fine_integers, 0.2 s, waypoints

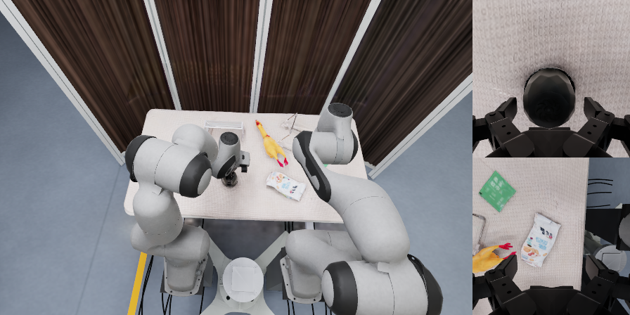R 326 -249 303, -3 -1 -100, -100 -2 3, 85. L 374 83 63, 0 0 -100, -100 -2 0, 85. Camera -181 43 1241, 49 1 -87, 5 -100 2
32551,-24850,30325,22154,-21804,-219,8493,37388,8349,6313,22400,-22017,-61,8499

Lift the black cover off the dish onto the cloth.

32551,-24850,30325,22154,-21804,-219,8493,37503,8242,5636,22412,-22028,-69,8500
